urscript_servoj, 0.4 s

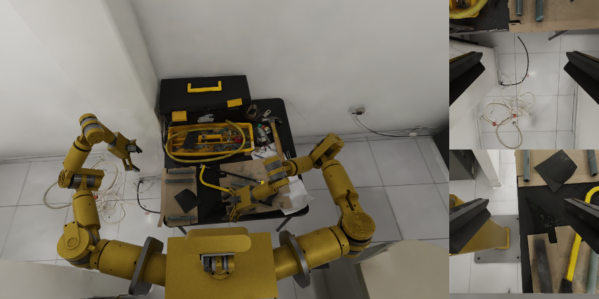R joints -19 76 31 -121 72 91 24, 203 -13 187, 1 56 -83, 100 -3 -2, 82. L joints 9 52 -45 -84 -84 119 33, 460 387 194, -1 -21 -98, -100 2 0, 90. Camera -102 -21 1358, 46 -1 -89, -6 -100 -1
servoj([-0.3239, 1.3185, 0.5344, -2.1044, 1.2630, 1.5800, 0.4115]) # right
rq_move(26) # right
servoj([0.1488, 0.9000, -0.7783, -1.4702, -1.4743, 2.0779, 0.5712]) # left
rq_move(4) # left

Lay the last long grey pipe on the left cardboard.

servoj([-0.0695, 1.1936, 0.3544, -2.1203, 1.4213, 1.3605, 0.4728]) # right
rq_move(0) # right
servoj([0.1520, 0.9048, -0.7755, -1.4710, -1.4728, 2.0752, 0.5708]) # left
rq_move(0) # left
